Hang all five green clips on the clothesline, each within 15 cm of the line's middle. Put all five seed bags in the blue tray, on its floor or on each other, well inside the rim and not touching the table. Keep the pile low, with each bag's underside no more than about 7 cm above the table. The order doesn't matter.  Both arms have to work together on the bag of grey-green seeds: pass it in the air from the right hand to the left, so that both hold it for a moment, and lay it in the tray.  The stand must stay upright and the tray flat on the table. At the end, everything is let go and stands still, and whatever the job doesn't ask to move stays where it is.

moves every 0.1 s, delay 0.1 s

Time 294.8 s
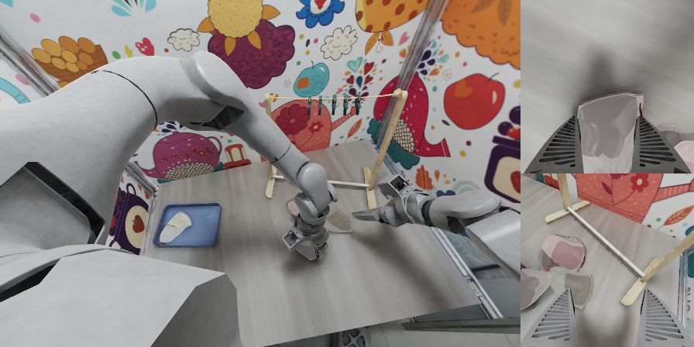C553 R565671341481583553584486553119e589596215 L513698315501600499443501582097e475538332 E515555

L500484505
L500486505
L499492504
L498497503
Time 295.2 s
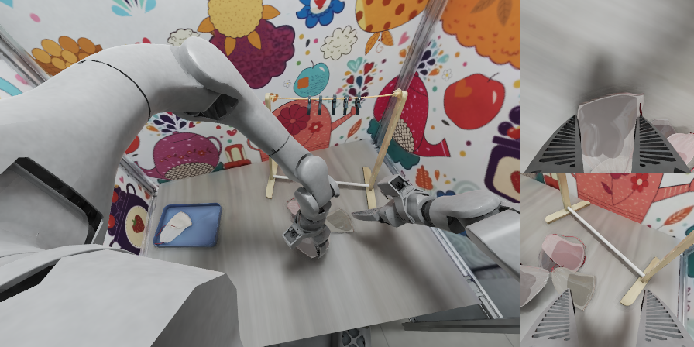C553 R565671341481583553584486553119e589596215 L514693316501600499443501582097e474534333 E515555

L498499503
L498499503
L498499503
L499499502
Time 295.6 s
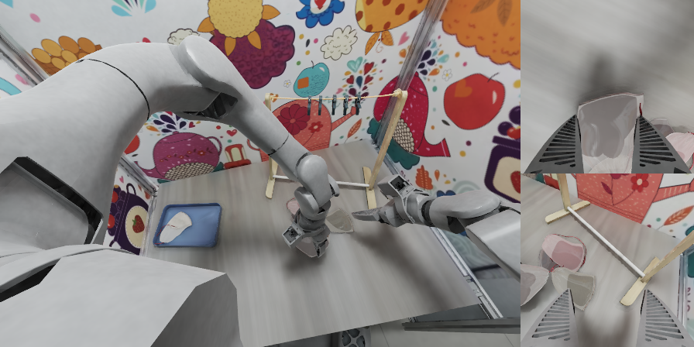C553 R565671341481583553584486553119e589596215 L513693316501600499443501582096e474534333 E515555

hold
hold
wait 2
L497500504e497499501
L486501516501497500500e489498503
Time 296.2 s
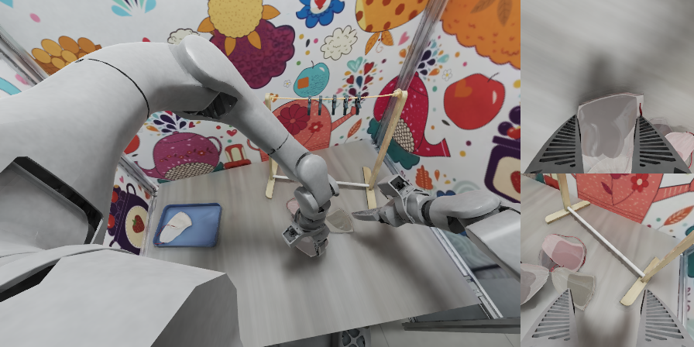C553 R565671341481583553584486553119e589596215 L513693317500600500443500582096e473533333 E515555

L470501531501493501500e477495507
L455501543501489501500e466493509
L439501553502486502500e456491509
L425499556502484502500e447490506
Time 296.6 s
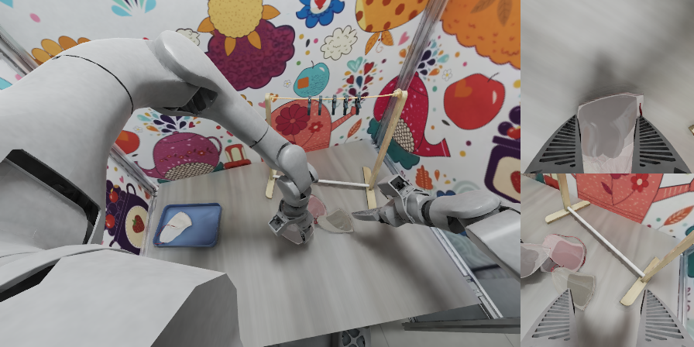C553 R565671341481583553584486553119e589596215 L499693331498600502434497575096e463531336 E515555

L414496552502482501500e439488502
L405494545502480501500e434487497
L401493533501479500500e433488490
L401494520501479499500e433489483
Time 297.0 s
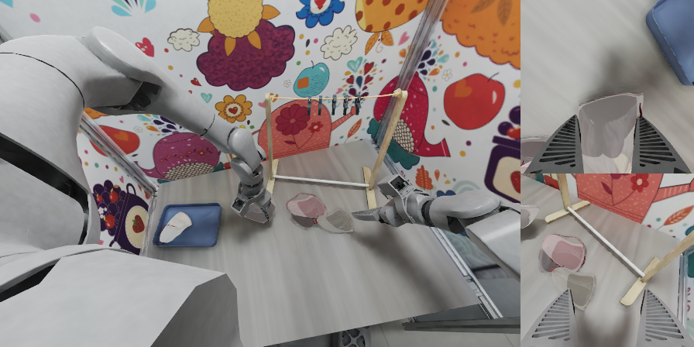C553 R565671341481583553584486553119e589596215 L463692350495600504418493556096e439527336 E515555

L405494506500479498500e435491477
L413495493499479498500e439493471
L423497482499480497500e445496468
L436499473499482496500e452498466
